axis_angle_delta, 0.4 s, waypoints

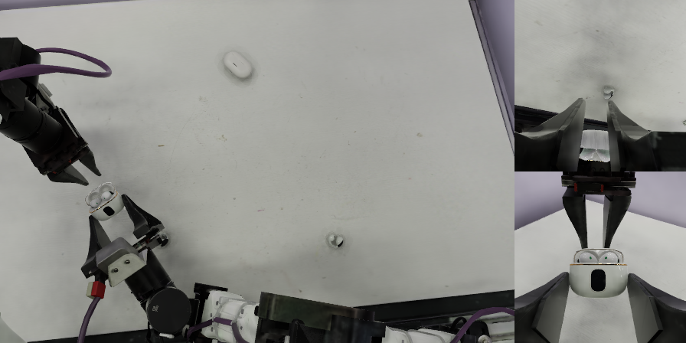R 277 210 129, 86 48 20, 47 -88 10, 54. L 353 254 109, -6 -10 -99, 52 -85 5, 20. Camera 135 -11 771, 27 -3 -96, -11 -99 0

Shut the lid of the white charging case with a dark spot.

right position: -0.5 -0.1 -2.4; rotation: -0.97 0.21 0.15 3.5; gripper: 1.2
left position: -1.5 -1.7 -2.9; rotation: -0.78 0.53 -0.33 11.1; gripper: 2.0
